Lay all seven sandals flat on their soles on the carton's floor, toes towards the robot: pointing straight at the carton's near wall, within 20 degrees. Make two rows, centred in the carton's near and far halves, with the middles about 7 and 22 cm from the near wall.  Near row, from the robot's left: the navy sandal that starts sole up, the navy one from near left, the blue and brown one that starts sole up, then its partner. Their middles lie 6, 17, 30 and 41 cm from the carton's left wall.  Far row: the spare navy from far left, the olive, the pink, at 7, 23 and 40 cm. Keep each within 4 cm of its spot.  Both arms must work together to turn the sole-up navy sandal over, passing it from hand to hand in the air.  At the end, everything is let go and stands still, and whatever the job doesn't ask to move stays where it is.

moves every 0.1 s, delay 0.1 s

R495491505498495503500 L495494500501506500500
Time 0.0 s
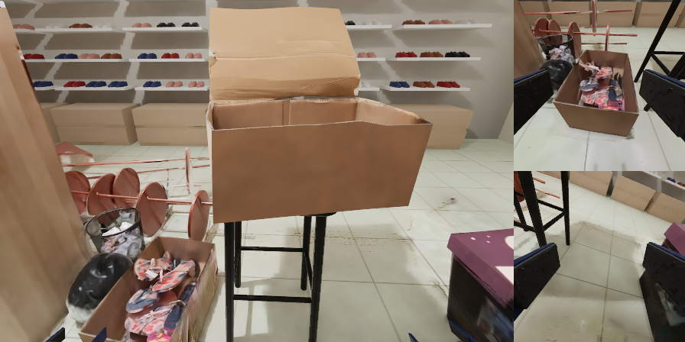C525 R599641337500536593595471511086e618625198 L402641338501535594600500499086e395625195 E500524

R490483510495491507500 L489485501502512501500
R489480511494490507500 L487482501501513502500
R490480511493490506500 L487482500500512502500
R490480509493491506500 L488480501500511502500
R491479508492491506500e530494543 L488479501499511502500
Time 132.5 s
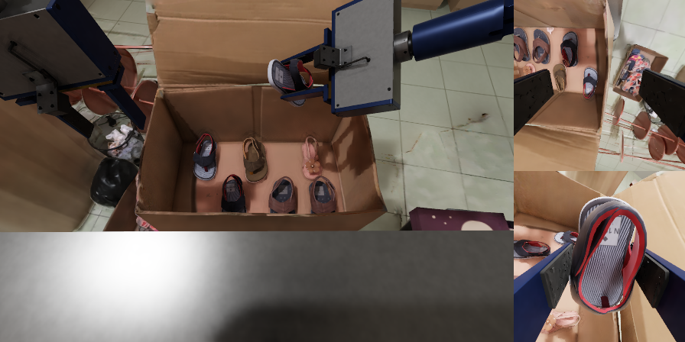C563 R509581335426560531500454589054e636527292 L435577309517599498402517494086e362530295 E500563

L476483503
L495496501
hold
hold
R499501500498500500490e498500501
R497504501496502500490e495501504
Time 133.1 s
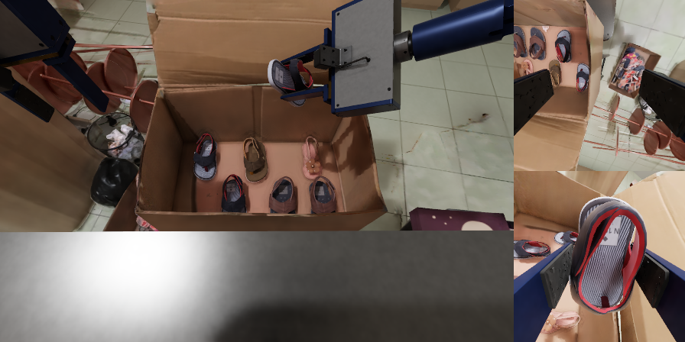C563 R509581335426560530500455589054e635527293 L429572310517599499402517494086e357529291 E500563

R495508504494504500490e491502508
R491513505491505500490e487503511
R488517505488507500490e482505514
R485521505486509499490e478507516
R483524505484510499490e474508518
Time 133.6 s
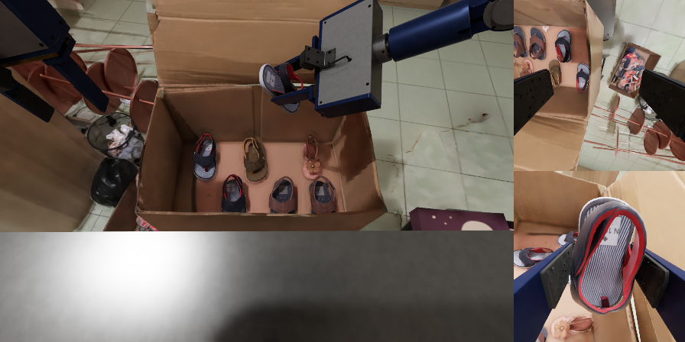C563 R504589338430566527512473596054e628530299 L429572310517599499402517494086e357529291 E500563

R480527504482511500490e471509518
R478529503481513499490e467511518
R475531500480515498490e464513518
R473533497480516498490e462515516
R472534494480516498490e461516514
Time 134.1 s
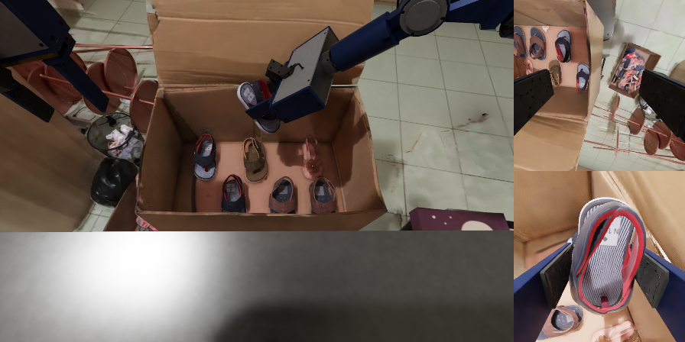C563 R492605340437576520538508592054e610536307 L429572310517599499402517494086e357529291 E500563

R471534490479517498490e459517511
R470534487479518498490e457518509
R470533484480518497490e457518506
R470532480481518496490e456518503
R470530477481518496490e458518500
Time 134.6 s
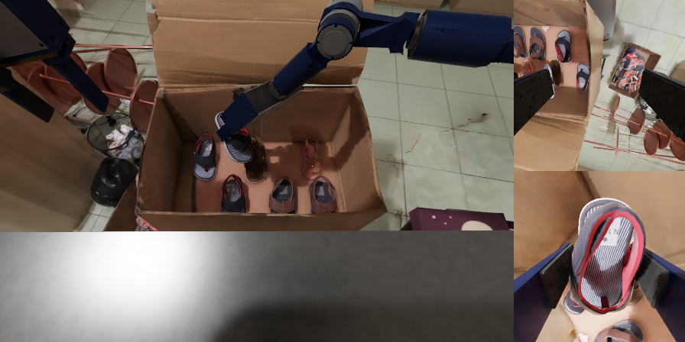C563 R477623333447584509568536564054e588545311 L429572310517599499402517494086e357529291 E500563

R470527474482517496490e458517497
R473524473484517496490e461515495
R475521472485517495490e464514493
R477519473486515495490e466513491
R480516474488513496490e471511491
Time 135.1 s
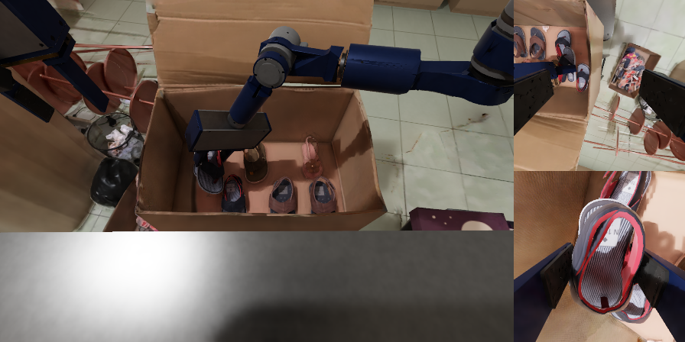C563 R464636320456590499586543526054e568553309 L429572310517599499402517494086e357529291 E500563

R483513475489512496490e475509491
R485510478491510497490e478507492
R488508482493508497490e483505493
R492506487495506498490e488504494
R495503492497504499490e494502497
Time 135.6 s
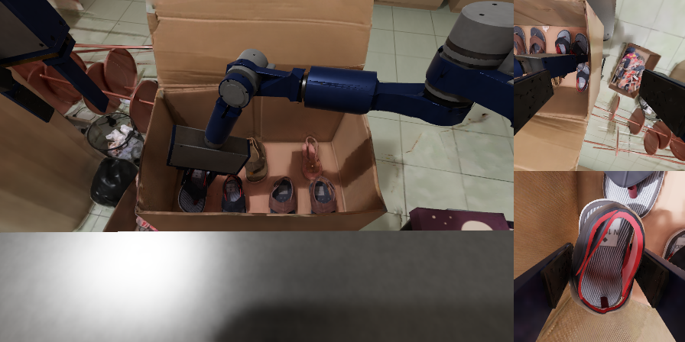C563 R457641310460591493592540503054e558557305 L429572310517599499402517494086e357529291 E500563

R498500496e497500499
hold
hold
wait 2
R500505496500499498490
R500510493500499495490
